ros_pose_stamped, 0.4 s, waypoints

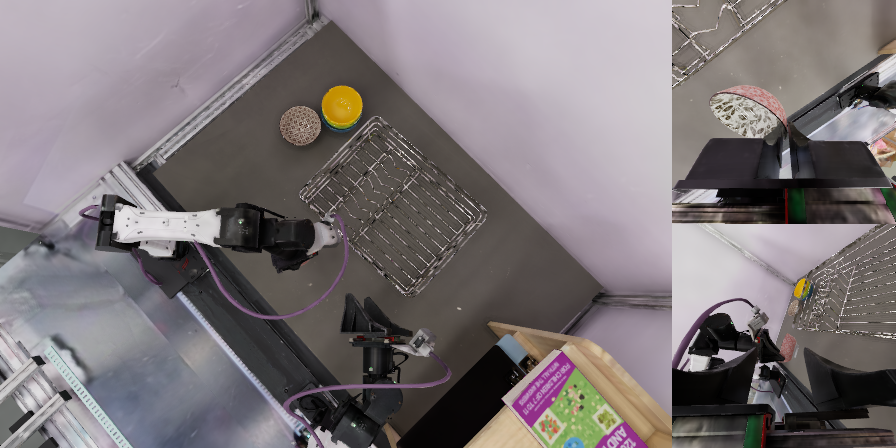R 267 -129 303, 69 71 -9, 32 -42 -85, 75. L 219 30 200, 21 -43 -88, -45 -84 31, 6. Camera 238 -79 1199, 11 11 -99, 73 -68 0
right_pose: {position: {x: 0.2674, y: -0.1286, z: 0.3035}, orientation: {x: -0.735, y: 0.081, z: -0.414, w: 0.531}}
right_gripper: {position: 0.0748}
left_pose: {position: {x: 0.2187, y: 0.0299, z: 0.2002}, orientation: {x: 0.947, y: -0.205, z: 0.152, w: 0.195}}
left_gripper: {position: 0.0063}

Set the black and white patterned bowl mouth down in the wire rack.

right_pose: {position: {x: 0.2912, y: -0.0944, z: 0.2758}, orientation: {x: -0.695, y: 0.131, z: -0.331, w: 0.625}}
right_gripper: {position: 0.0741}
left_pose: {position: {x: 0.2474, y: 0.0329, z: 0.2729}, orientation: {x: 0.883, y: -0.210, z: 0.231, w: 0.350}}
left_gripper: {position: 0.0000}
